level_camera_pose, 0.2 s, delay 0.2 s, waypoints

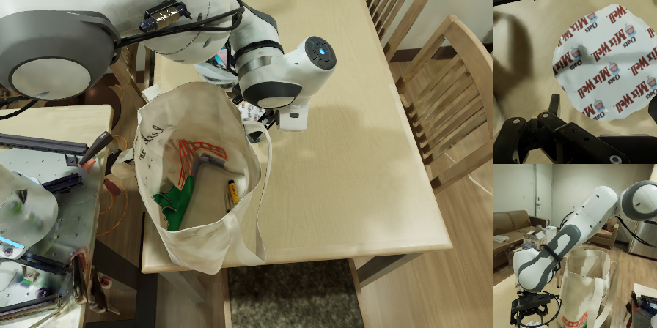R 41 786 535, -26 95 19, 64 2 77, 88. Camera 852, -1 88 47, 100 1 0
R510696384474595519564502577088

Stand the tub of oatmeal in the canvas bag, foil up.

R509700386476595519564500577088
